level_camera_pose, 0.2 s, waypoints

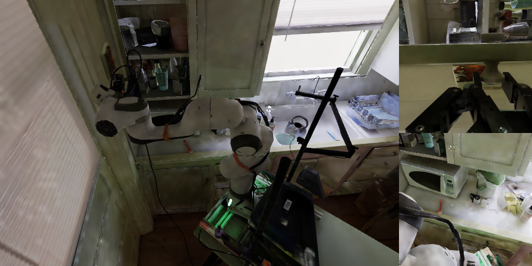R -346 478 848, -14 4 99, 0 100 -4, 33. Camera 1197, 0 69 73, 100 0 0
R413620462486504599500600496033

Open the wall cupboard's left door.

R414619462485504599501600497006
